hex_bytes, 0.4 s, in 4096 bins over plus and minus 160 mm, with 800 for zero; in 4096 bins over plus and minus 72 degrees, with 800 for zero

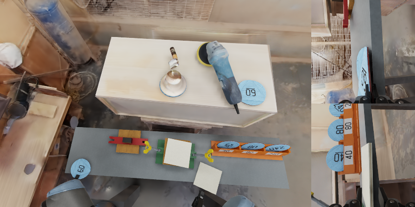R 236 1101 -160, 49 11 87, -6 99 -9, 28. L -527 1100 -72, 23 23 94, -5 97 -23, 5. Camera 1770, -3 94 35, 100 3 0

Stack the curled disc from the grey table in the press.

800800800800800800AE27FA7657D88048017FAFF7
